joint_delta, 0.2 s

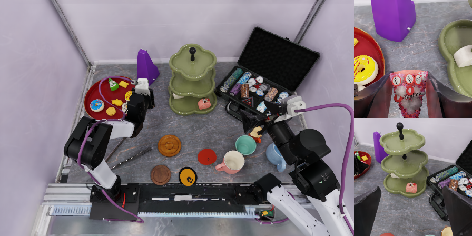R joints 30 26 52 -24 8 3, 200 -214 378, 93 37 4, 37 -93 -4, 87. L joints -21 97 38 46 -17 -3, 438 186 121, 97 -7 -22, -7 -100 0, 41. Camera -163 5 954, 49 4 -87, 2 -100 -3

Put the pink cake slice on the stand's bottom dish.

L422539468595406483488
